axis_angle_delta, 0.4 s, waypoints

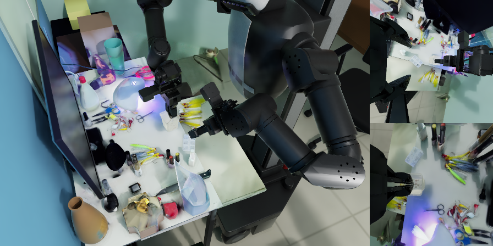R 314 -116 62, 0 0 -100, 19 -98 0, 1. L 262 74 184, 17 -59 -79, -96 -27 0, 92. Camera 567 702 1047, -23 -60 -77, -93 36 0

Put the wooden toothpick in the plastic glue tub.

right position: 0.2 -0.1 -0.8; rotation: 0.07 -0.49 -0.87 0.3; gripper: 1.6
left position: 0.0 0.0 0.1; rotation: -0.62 0.75 0.23 0.4; gripper: 9.2
